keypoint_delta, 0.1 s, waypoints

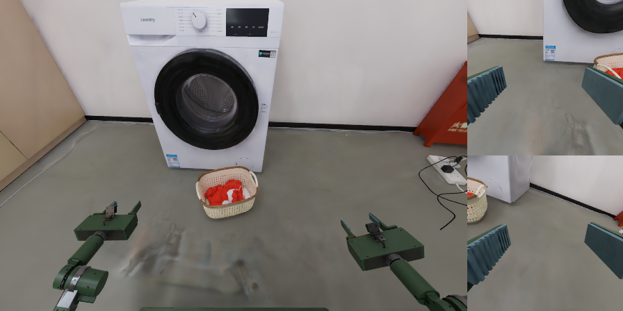R 412 588 332, 2 39 92, 95 -30 11, 86. L -410 618 418, -1 34 94, 100 -1 1, 86. Base. Camera 893, 0 66 75, 100 0 0

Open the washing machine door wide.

R499500500501499501501499501 L501500500500499501500500501 B516511509
